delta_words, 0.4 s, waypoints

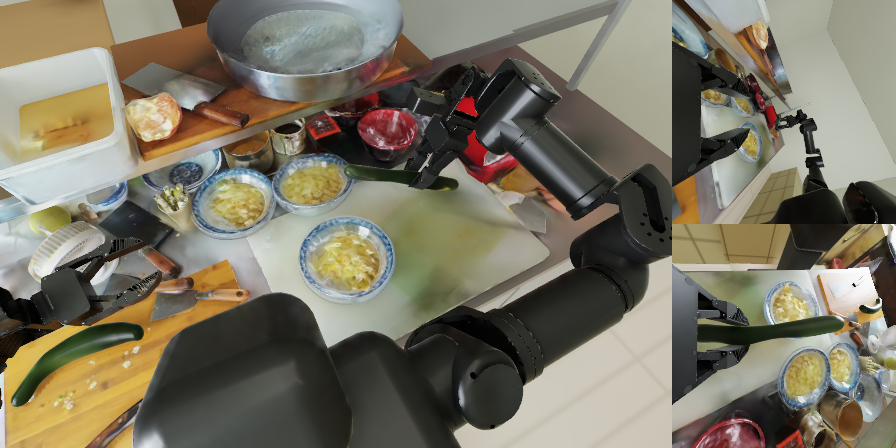R 170 629 537, -43 88 -20, -19 13 97, 32. L -311 539 288, 82 3 57, 53 35 -78, 54. Camera 819, 0 83 55, 100 0 0

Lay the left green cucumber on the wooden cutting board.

R left 114 up 50 near 44 tipnear 3 ccw 14 tipleft 22 close 31 L right 44 up 12 away 20 tipaway 1 cw 2 tipright 4 close 1
